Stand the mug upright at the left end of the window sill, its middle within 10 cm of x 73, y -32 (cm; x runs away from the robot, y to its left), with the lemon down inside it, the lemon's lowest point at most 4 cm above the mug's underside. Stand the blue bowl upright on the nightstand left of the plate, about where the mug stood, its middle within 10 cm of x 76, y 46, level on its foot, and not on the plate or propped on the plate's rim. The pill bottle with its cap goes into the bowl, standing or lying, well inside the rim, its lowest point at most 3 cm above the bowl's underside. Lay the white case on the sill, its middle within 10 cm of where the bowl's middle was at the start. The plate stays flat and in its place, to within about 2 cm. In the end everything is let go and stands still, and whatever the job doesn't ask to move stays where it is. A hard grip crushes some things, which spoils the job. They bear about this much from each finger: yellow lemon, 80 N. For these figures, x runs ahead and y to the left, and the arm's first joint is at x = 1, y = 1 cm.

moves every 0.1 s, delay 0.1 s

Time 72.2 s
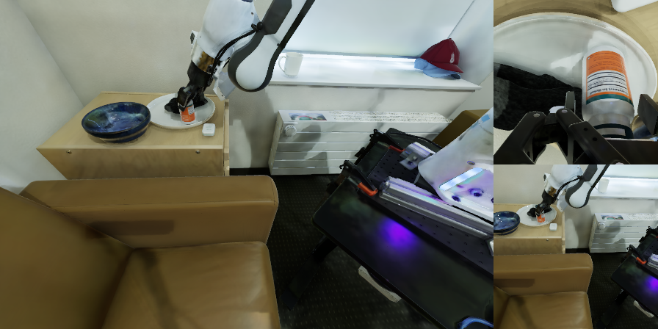C547 R452580393451585520462500408056e566460351

R501500500500500500460
R501500499500500500460
R501500499500500499460
R501500499500500499460
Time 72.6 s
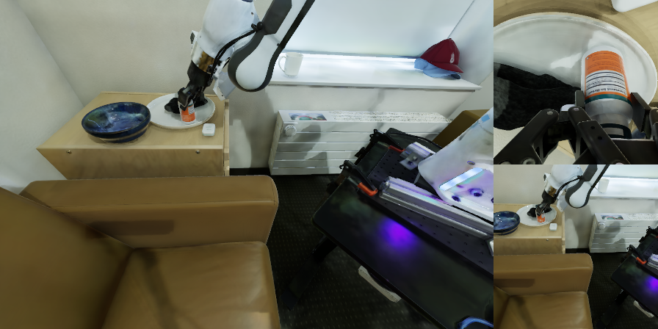C547 R452580393451585520462500408049e567459351

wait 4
R501492499
R502485498500499500490
R503467497
R504450496500497501490
R499436490500495501490
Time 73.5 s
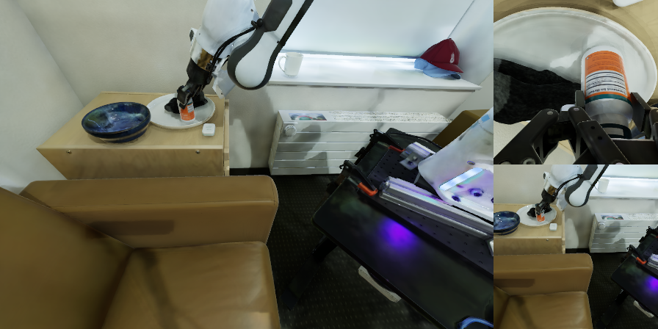C547 R451576393450584521462500408049e568457351

R495428485500493501490
R485442481501493501490
R477460477501493501490
R471477476501493500490
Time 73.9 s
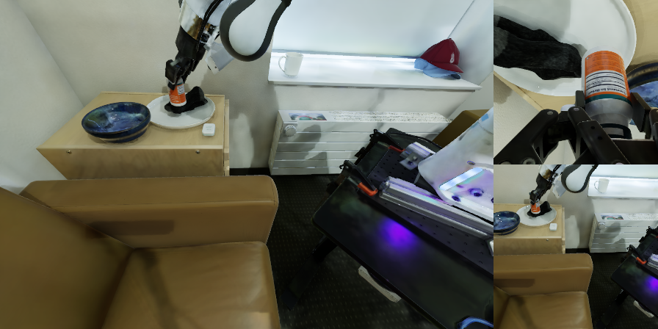C547 R446558389448583519466500406049e572450350

R463490477500494501490
R456496480501494501490
R451500483501495502490
R448503484501495502490
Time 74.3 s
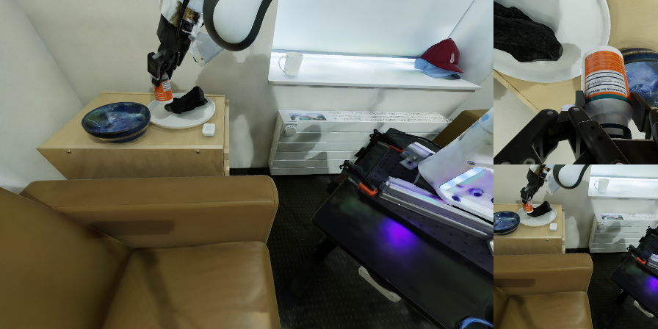C547 R438556381448584516470500405049e570452348

R445503484501495503490
R446502485500495503490
R458501492500496503490
R462501494500497503490
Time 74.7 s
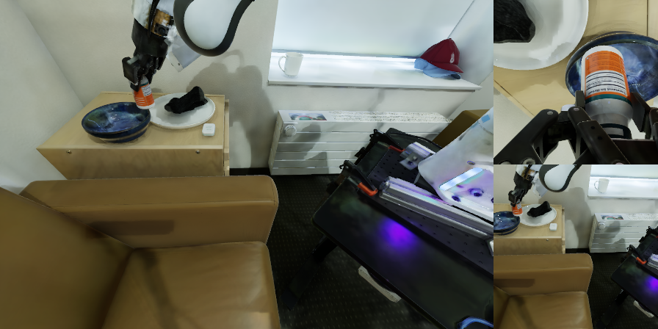C547 R425557375447583515473500404049e564460346

R466500497500497502490
R467499496500497502490
R469498495500497502490
R472498496500498503490
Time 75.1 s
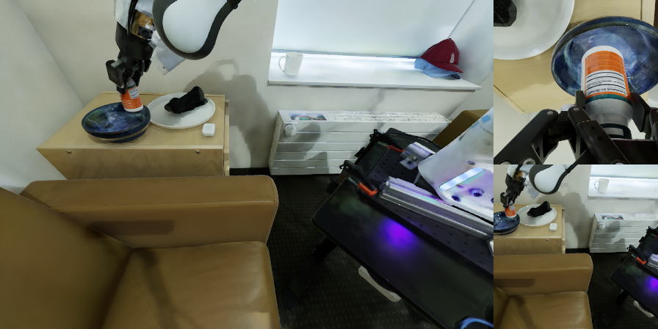C547 R418558372446583514475501403049e560466345

R477499499500498502490
R481499500
R483499501
R483498501
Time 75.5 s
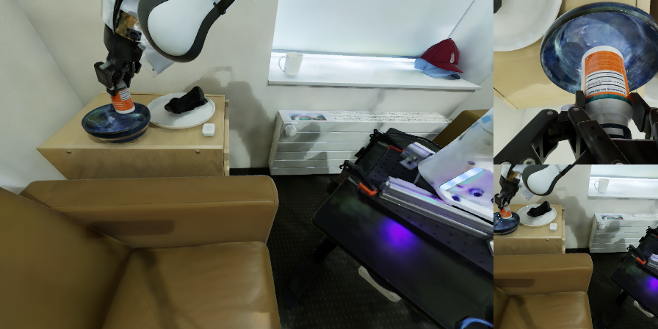C547 R414558370446583514476501403049e558471344

R483498501
R483498500499498502490
R486498501499498502490
R489498503
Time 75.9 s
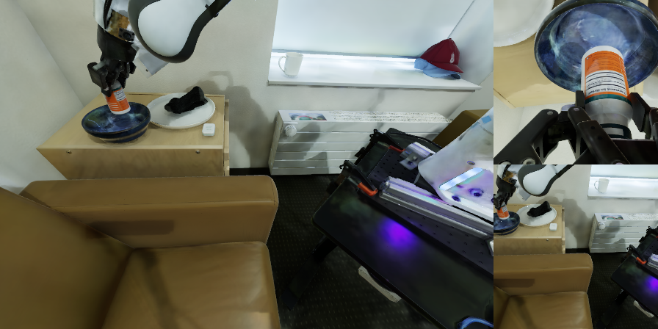C547 R411558369445583514476501403049e557473343

R492498504
R494497505
R495497504
R495497504
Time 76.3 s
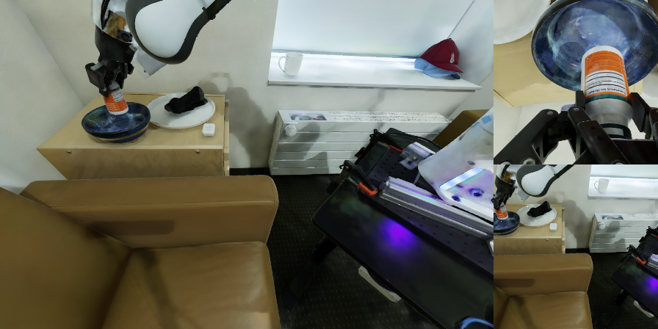C547 R410558369445582514477501403049e556475343

R496498504
R497499504
R499500503
R500500502
